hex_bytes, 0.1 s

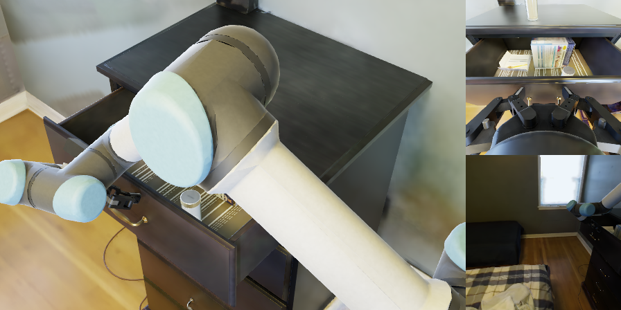R -233 875 854, 50 64 58, 75 0 -66, 85. Camera 818, 0 67 74, 100 0 0

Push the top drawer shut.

83080083B800800800009
